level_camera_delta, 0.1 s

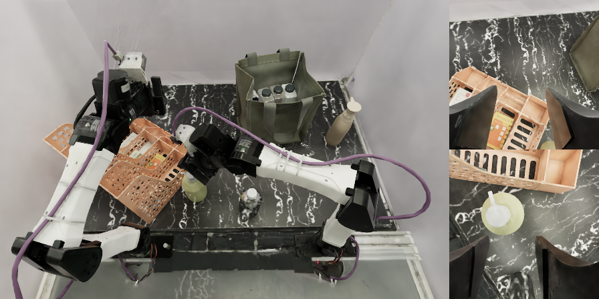R -91 646 324, -61 72 34, 47 -3 88, 55. L -216 507 479, 15 38 91, 99 -7 -13, 57. Camera 846, -2 86 51, 100 2 0

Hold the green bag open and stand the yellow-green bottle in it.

R473476490501492511501 L504470504513504500501
